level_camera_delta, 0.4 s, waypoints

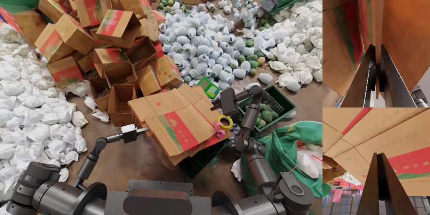R 354 1120 620, -62 78 1, -3 0 -100, 0. L -82 1158 490, 94 9 32, 7 -100 5, 3. Camera 2031, 1 87 49, 100 -1 0

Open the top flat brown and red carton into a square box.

R500500500500500500500 L509405504497500504497
